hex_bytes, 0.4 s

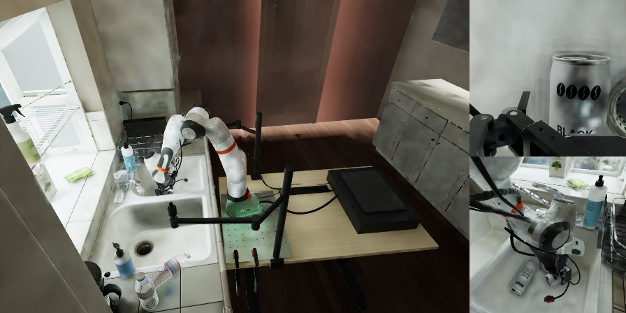R -445 1255 1299, 15 98 8, -44 15 -88, 88. Camera 1090, 0 59 81, 100 0 0

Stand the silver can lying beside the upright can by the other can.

8008017FE80D7F77F45A9
